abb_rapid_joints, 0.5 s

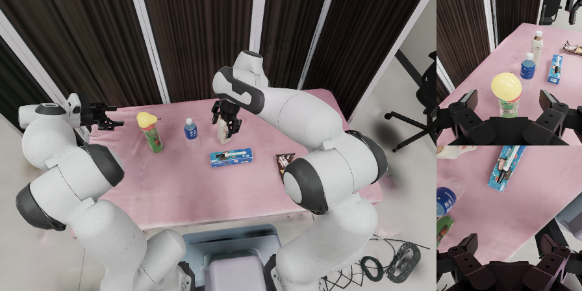R joints 13 5 4 -111 24 108 21, 499 -1 300, -22 35 -91, -85 -53 0, 85. L joints 37 15 -2 -106 -59 100 76, 593 419 319, 39 -76 -52, -89 -46 -1, 85. Camera -140 29 1135, 56 -1 -83, -7 -100 -3
T_ROB_R: MoveAbsJ [13.0,5.1,4.4,-111.3,24.2,108.3,21.1], vmax, fine, tool0;
T_ROB_R: g_MoveTo 85.0;
T_ROB_L: MoveAbsJ [36.7,14.7,-2.3,-106.4,-59.1,100.3,76.0], vmax, fine, tool0;
T_ROB_L: g_MoveTo 84.6;

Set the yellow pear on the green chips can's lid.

T_ROB_L: MoveAbsJ [37.1,10.6,-1.8,-109.0,-57.8,98.6,74.4], vmax, fine, tool0;
T_ROB_L: g_MoveTo 84.5;
